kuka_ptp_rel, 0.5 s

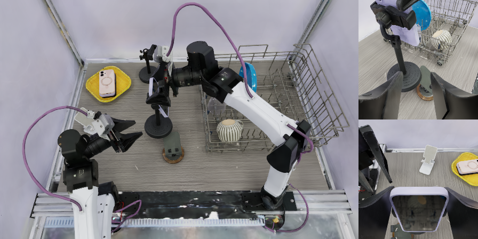R joints 45 104 110 -24 -42 -13, 279 127 372, 2 98 -21, 100 -1 1, 75. L joints 12 26 34 -9 68 1, 184 184 294, 56 -83 0, -83 -56 -2, 42. Camera -173 32 968, 50 1 -87, -1 -100 -1

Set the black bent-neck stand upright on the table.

R: PTP_REL {A1 3.87, A2 -2.97, A3 -0.76, A4 -1.99, A5 -1.61, A6 0.45}
R: GRIP(34.2)
L: PTP_REL {A1 -13.82, A2 1.33, A3 -0.77, A4 2.59, A5 -11.98, A6 0.36}
L: GRIP(41.4)
